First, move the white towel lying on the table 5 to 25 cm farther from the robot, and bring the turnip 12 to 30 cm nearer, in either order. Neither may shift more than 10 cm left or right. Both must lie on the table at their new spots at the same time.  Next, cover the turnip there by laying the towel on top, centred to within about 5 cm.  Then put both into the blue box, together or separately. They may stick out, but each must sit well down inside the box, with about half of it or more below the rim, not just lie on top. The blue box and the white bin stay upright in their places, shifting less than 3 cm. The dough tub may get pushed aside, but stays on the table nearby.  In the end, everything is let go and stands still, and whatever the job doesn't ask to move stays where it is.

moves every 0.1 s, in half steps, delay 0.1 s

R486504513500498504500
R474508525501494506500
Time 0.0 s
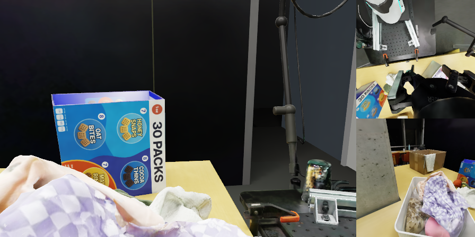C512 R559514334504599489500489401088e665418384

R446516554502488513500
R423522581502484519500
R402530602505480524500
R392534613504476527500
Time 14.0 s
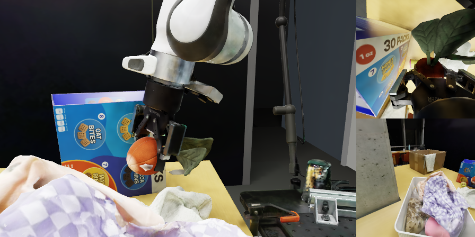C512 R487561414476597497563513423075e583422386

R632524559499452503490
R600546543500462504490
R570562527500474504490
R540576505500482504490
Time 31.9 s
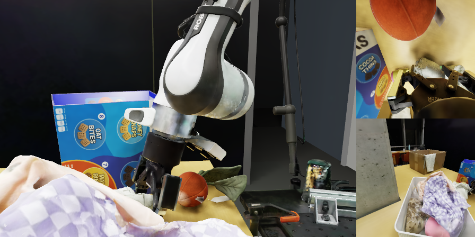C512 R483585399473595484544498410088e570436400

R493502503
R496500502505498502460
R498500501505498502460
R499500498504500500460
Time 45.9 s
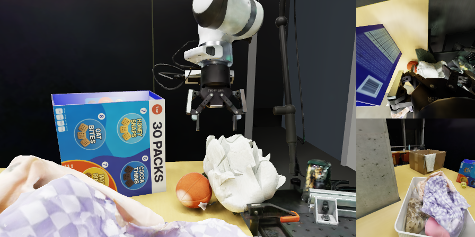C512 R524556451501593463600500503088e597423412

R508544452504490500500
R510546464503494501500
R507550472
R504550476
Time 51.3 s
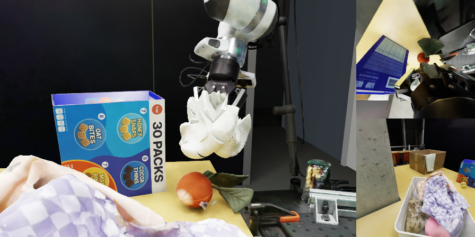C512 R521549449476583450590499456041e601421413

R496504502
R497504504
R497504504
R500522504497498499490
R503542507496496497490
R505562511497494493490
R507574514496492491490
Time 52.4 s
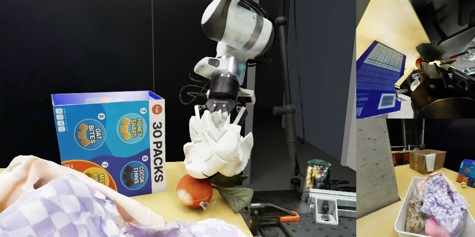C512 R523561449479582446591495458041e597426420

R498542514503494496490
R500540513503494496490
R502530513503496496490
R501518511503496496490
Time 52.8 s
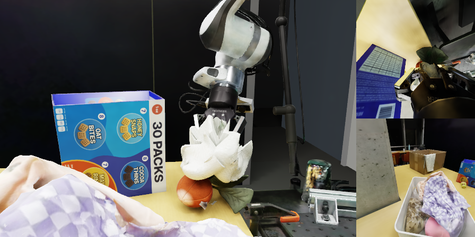C512 R522567450479582446591495458041e596429423

R501510511503496496490
R501504511503494496490
R501502511503494496540
R501502511503494496540
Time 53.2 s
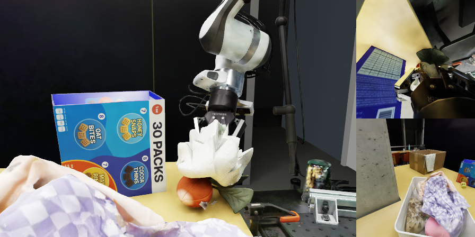C512 R522569450480582446591495458041e595430424

R500502509501496497540
R500502504499498498540
R500502500498500496530
R501500497498502496521
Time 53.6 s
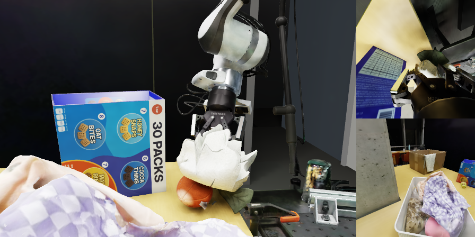C512 R522569452481583447592496461072e595431424

R503498496496502497511
R502496495
R501496497
hold
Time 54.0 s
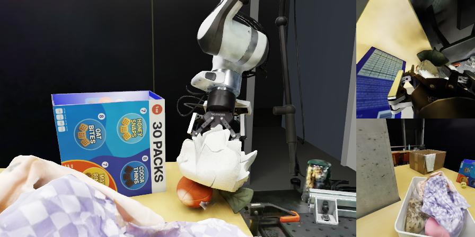C512 R522569451482582446592494460089e594431424

hold
hold
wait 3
R504484509
R507470519
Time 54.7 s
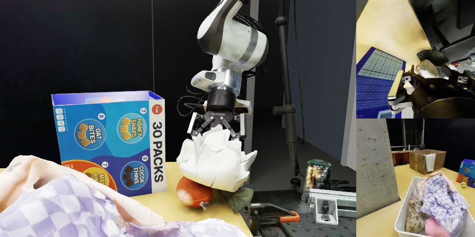C512 R522569451482582446591494460089e595431424

R512452530
R515438537
R516436534
R515438531
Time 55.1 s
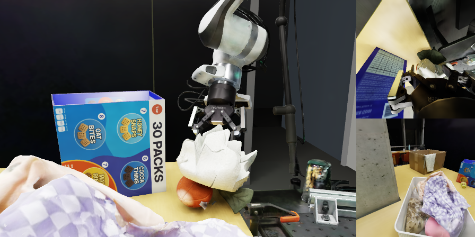C512 R523564455482582445591493460088e596431424

R510456517
R508472507
R506486499
R505492496
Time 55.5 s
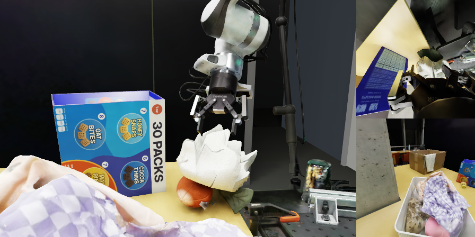C512 R524559459482582446591494460088e598429423

R505492496
R505492496
R505492496
R505494496
R505496496
R505498496
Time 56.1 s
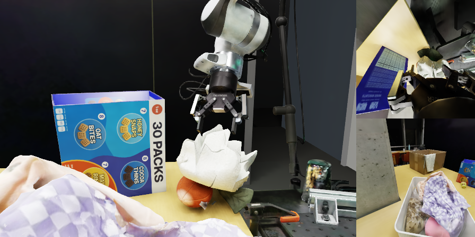C512 R524558459482582446591494460088e598429423

R505500496
R503500496
hold
hold
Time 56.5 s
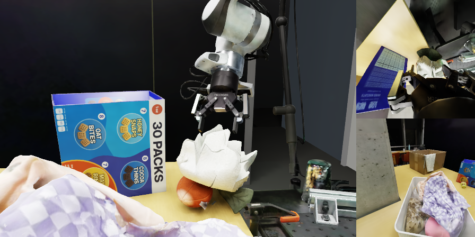C512 R525557459482582446591493460088e598428422

hold
hold
hold
R497514495504500505500
R497526488509498509500
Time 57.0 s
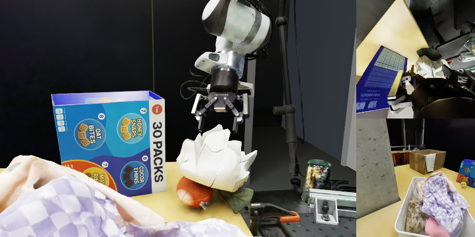C512 R525557458482582446591494460088e598428422

R494534483510498513500
R494536478510498517500
R492524484507500514500
R493512490503500512500
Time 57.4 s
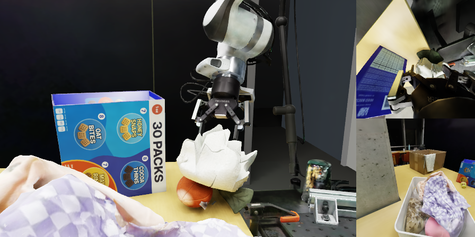C512 R525562456481584449592498461088e598428422

R492502497502502510500
R490496502502502510500
R488496503502502508500
R487496502502502508500
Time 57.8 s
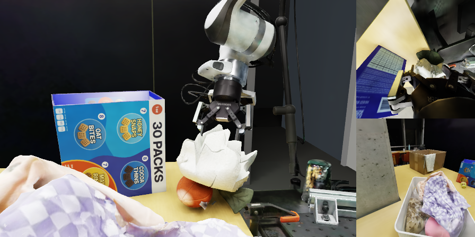C512 R525563455480584450592500462088e598427422

R491498500501502506500
R496500500
hold
hold
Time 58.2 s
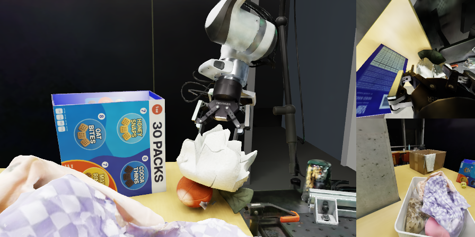C512 R524563455477584451592503461088e599427421

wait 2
R494512492499502498500
R490524483498504496500
R483538473497506495500
R477548466497508493500
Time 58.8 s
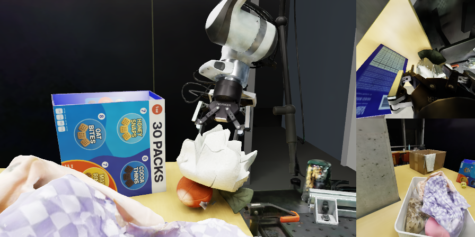C512 R524564454476584451592503460088e598427421

R473552466497508493500
R471554467497508493500
R476542478497508493500
R483530488497506495500
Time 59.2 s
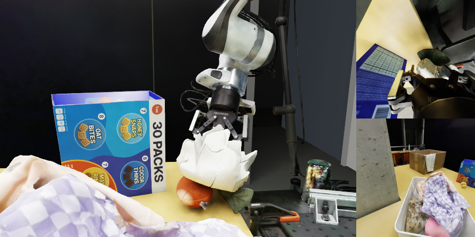C512 R522569449476584451591501458088e596428422

R488518497497504495500
R489512501498504496500
R489510501498504496460
R489510501498504496460
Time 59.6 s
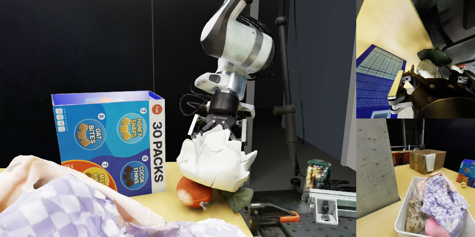C512 R521571448476584451590500457087e595429422

R489510501498502496460
R489508501499502498460
R491506504499500498460
R494504505500500500460
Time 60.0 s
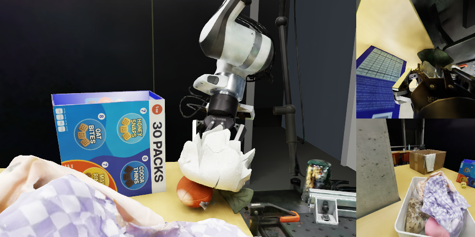C512 R521572448477584450590499456050e595430423

R498502505500500500460
R502500504500498500460
R504500503500498500460
R505498502500498500460
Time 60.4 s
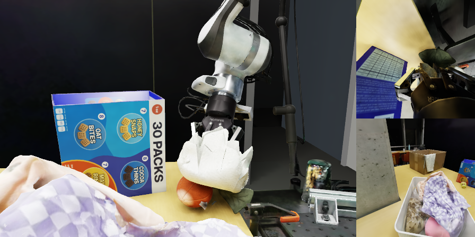C512 R519572448476584450589499455040e594431423

R504498500
R504498500
R504498498
R504498498
R504498498
R504498498
R504498498
R504498498
hold
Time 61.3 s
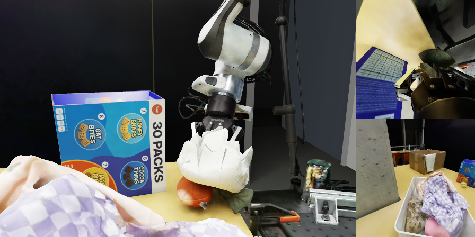C512 R520572448477584450590499455040e594431423

hold
hold
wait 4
R503478501502500499490
R503458501504498498490
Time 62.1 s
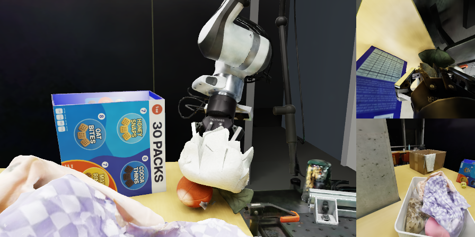C512 R520572448477583450590499456040e594430423

R504422500505496497490
R506392499507496497490
R508372498509496496490
R512362497511498495490
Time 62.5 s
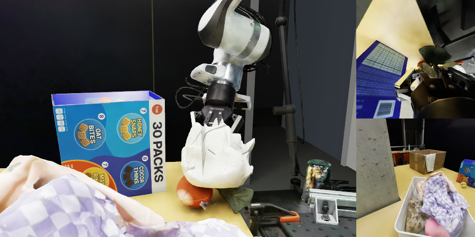C512 R520563449478584451592500460040e597427419

R514364496511498495490
R516368497511498495490
R516368501514494493490
R513368509519490493490
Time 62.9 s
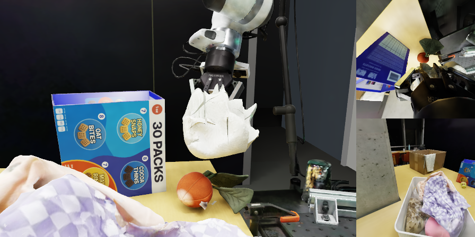C512 R520542450481587454593501464040e602419409

R505356524527482492490
R497346537533476491490
R489340547538474491490
R485338552539472493490
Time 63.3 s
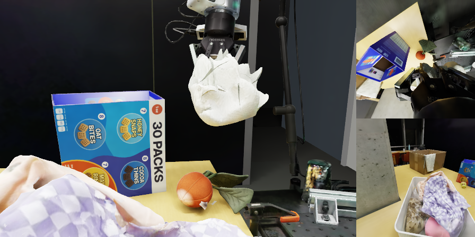C512 R521521454489593465597502476040e607414399

R467344551540468492490
R451350550543466493490
R410372538545466497490
R378394527544466499490
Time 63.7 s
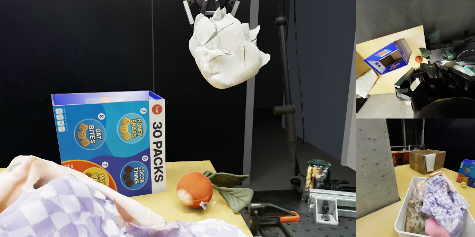C512 R518496463498599486600501494040e609412393

R345432509541468503490
R325464499537472504490
R309494493532476507490
R298510494531478510490
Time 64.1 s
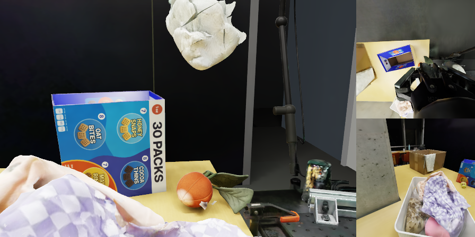C512 R501483463499600509599500512039e604413394

R293516494530480512490
R293514492528480513490
R301512490527482514490
R309510489524482513490
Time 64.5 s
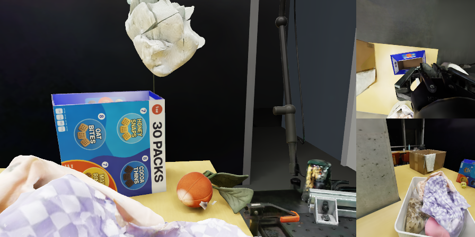C512 R476483461495596527597498525039e592419399

R342508493517486512490
R371508494512490512490
R412508502504496509490
R444508504502500508490
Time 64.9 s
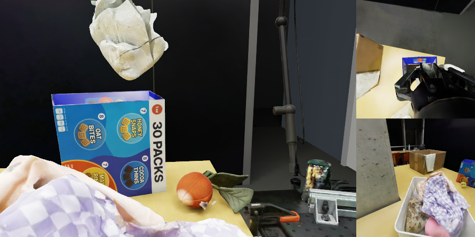C512 R457483459490592537594497533039e580427401

R464506504499502507490
R473506499498502505490
R476506496498502505490
R477508493
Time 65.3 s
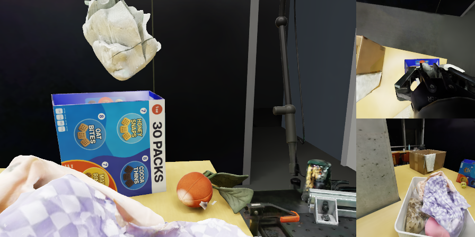C512 R454483460488592538594498533039e578430402

R480510494
R485510496
R491506500
R496500500
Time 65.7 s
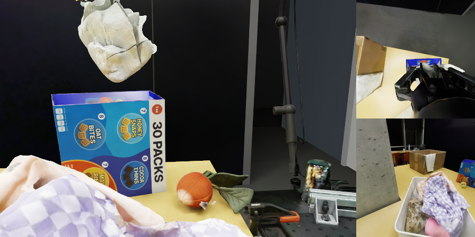C512 R452485459488592537595500533039e576431402

R498498501
R498496501
hold
hold
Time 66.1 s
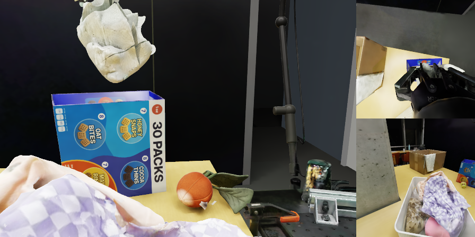C512 R451484459487592537595500532039e576432403

hold
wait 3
R490518502503498501490
R478534504508498503490
R461560507513498505490
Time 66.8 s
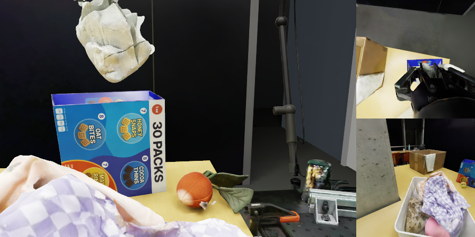C512 R450484460486592538594501533039e575432403

R451582508518498505490
R458594504517498503490
R470598501512498503490
R488596497507500501490
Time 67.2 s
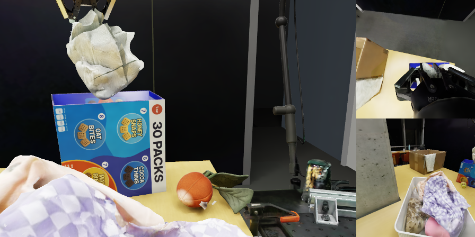C512 R443495461483588544594501535039e572436403

R500592496
R508586494
R512582492
R516576488499500498490
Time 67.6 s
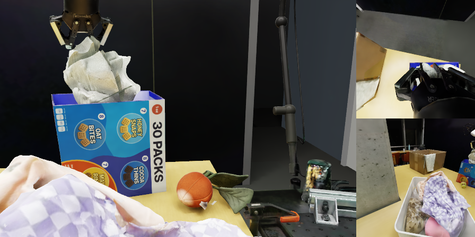C512 R441509460482587546594501535039e570438404

R516570483
R517564481496500497490
R517562481
R517560481496502497490
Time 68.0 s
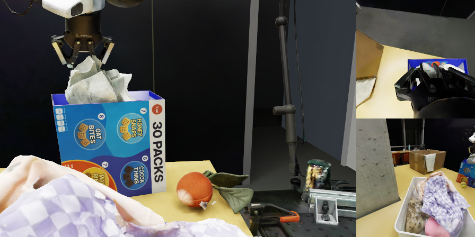C512 R442520458483588544593500535039e569439404

R517558481495502498490
R517554479494502496490
R517552479494502496490
R515538484495502498490
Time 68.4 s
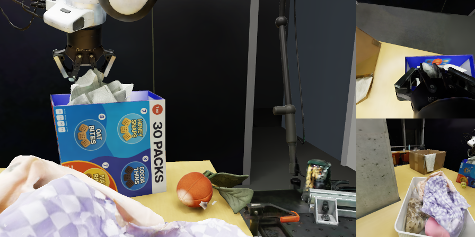C512 R443527455484589543593500535039e568440405

R512524488
R511514490
R512510492
R512510492
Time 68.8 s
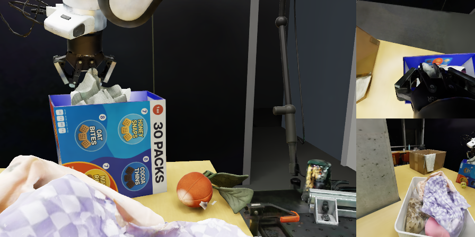C512 R443530455484589542593500536039e568441405

R510508493
R511504495
R507500497
R506496495
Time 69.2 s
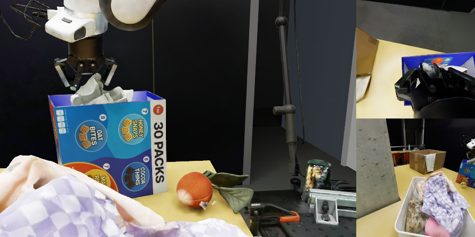C512 R444532454484590541594500535039e568441405

R505494496
R505494496
R504496498
hold
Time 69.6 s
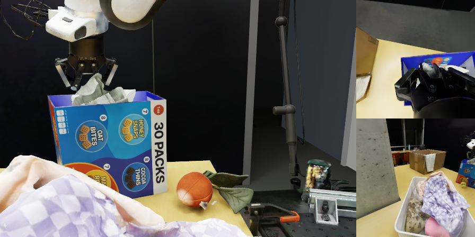C512 R445532454485590541594501534039e568440405

hold
hold
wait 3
R494500510500502500490
R491502518500506500490
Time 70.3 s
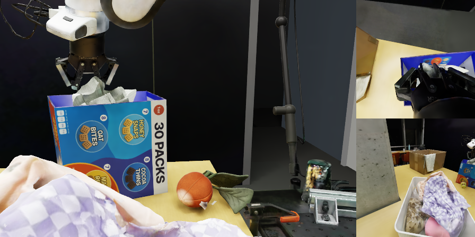C512 R445531454485590541594500534039e568440404

R487502524500508500490
R480502527500510500490
R480504523500508500490
R478506515499508498490
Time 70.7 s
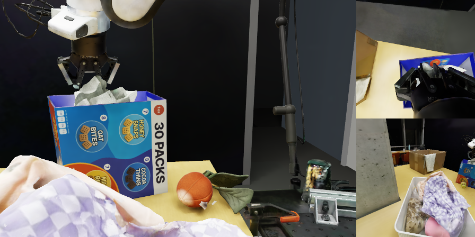C512 R446531456485590541595501532039e568440405

R481508511499506498531
R482508509499504498531
R482508509500504500531
R484508508500504500524
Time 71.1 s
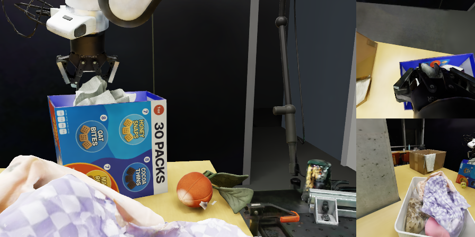C512 R445531457486590541595500531052e567441405

R484506508500504500514
R484500508
R486492507
R492490506
